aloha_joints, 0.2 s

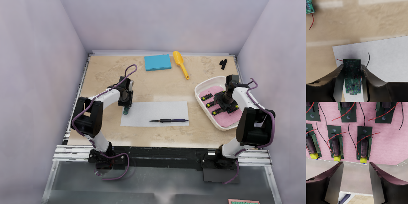R joints -6 92 61 -46 7 53, 308 -329 76, 21 -16 -97, -86 -51 -10, 47. L joints -14 96 55 -27 -4 -9, 320 231 32, 36 -3 -93, -7 -100 0, 28. Camera -163 24 977, 47 4 -88, 5 -100 -2
[-0.247, 1.674, 0.952, -0.469, -0.066, -0.159, 0.32, -0.106, 1.606, 1.073, -0.795, 0.128, 0.932, 0.53]

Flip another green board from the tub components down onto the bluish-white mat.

[-0.247, 1.674, 0.952, -0.469, -0.066, -0.159, 0.11, -0.106, 1.639, 1.060, -0.778, 0.125, 0.941, 0.54]
